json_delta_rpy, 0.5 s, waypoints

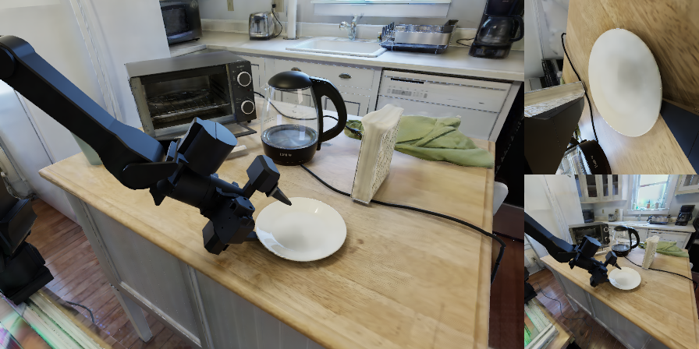R 284 -334 48, 54 -56 -62, -44 44 -78, 86. Camera -66 -533 408, 71 44 -55, 50 -86 -3

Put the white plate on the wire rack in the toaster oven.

{"arm": {"position": {"x": 0.5, "y": -0.4, "z": -0.2}, "rotation": {"roll": -0.2, "pitch": -0.2, "yaw": -0.1}, "grip": 0.53}}
